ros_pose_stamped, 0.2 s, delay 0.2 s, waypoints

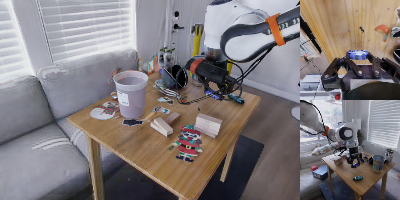R 514 -117 42, -4 -21 -98, 98 -22 1, 67. Camera 332 591 434, 48 -70 -52, -82 -57 1
pose: {position: {x: 0.5136, y: -0.1169, z: 0.0419}, orientation: {x: 0.777, y: 0.620, z: -0.084, w: 0.070}}
gripper: {position: 0.0668}

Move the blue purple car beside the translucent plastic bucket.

pose: {position: {x: 0.5219, y: 0.0132, z: 0.1041}, orientation: {x: 0.681, y: 0.725, z: -0.071, w: 0.073}}
gripper: {position: 0.0267}
